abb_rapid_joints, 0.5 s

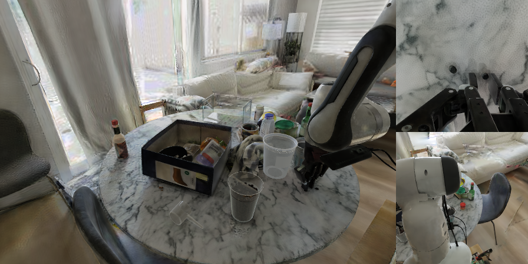R joints -8 4 -8 -166 4 171 -4, 325 -101 23, 0 0 -100, 28 96 0, 22. Camera 120 511 510, 71 -54 -46, -62 -78 -3
MoveAbsJ [-7.9,3.5,-8.2,-166.3,4.1,170.9,-4.3], vmax, fine, tool0;
g_MoveTo 22.0;

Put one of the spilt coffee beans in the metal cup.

MoveAbsJ [-7.6,5.7,-6.9,-166.0,6.3,172.6,-5.2], vmax, fine, tool0;
g_MoveTo 22.4;
